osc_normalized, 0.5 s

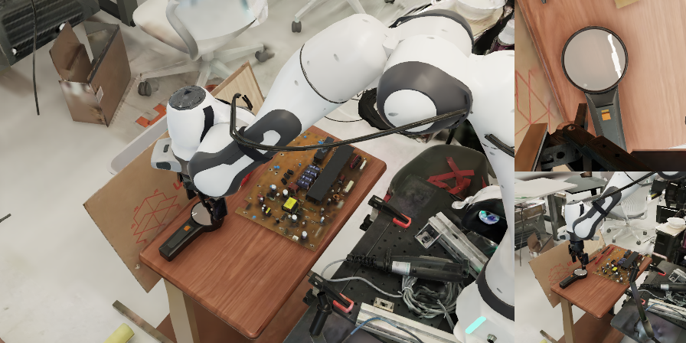R 595 235 102, -3 -1 -100, -99 12 3, 88. Camera -7 684 1165, 43 -45 -78, -72 -70 0

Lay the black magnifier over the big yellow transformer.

[0.061, 0.110, -0.089, 0.015, -0.012, 0.130, -1.00]
